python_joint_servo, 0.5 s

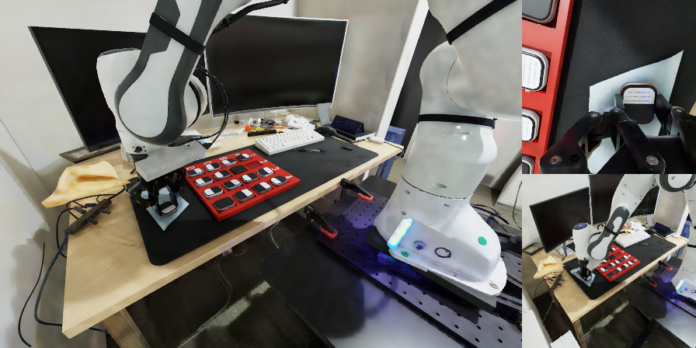R joints 35 30 3 -119 -5 149 32, 460 365 21, 0 0 -100, -14 99 0, 40. Camera -3 475 368, 61 -60 -52, -70 -72 1
arm.servo_j([0.614, 0.531, 0.050, -2.070, -0.087, 2.601, 0.567])
arm.gripper.move(0.040)

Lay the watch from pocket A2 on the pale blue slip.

arm.gripper.move(0.056)
